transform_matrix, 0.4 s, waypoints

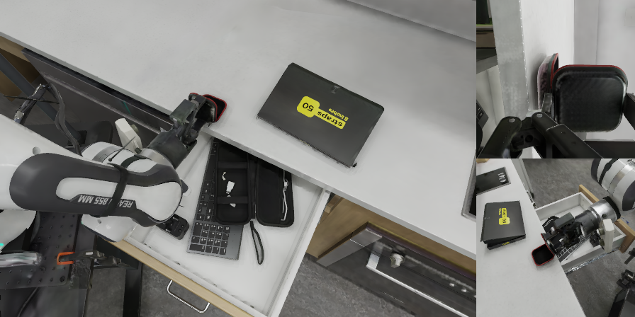R 492 180 59, 51 84 -17, 11 13 99, 69. Camera 557 -244 658, 2 44 -90, 100 -6 -1
matrix: -0.852 0.110 0.511 0.492 0.522 0.128 0.843 0.180 0.028 0.986 -0.167 0.059; gripper: 0.069

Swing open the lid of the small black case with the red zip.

matrix: -0.849 0.042 0.527 0.506 0.529 0.074 0.845 0.181 -0.004 0.996 -0.086 0.057; gripper: 0.029
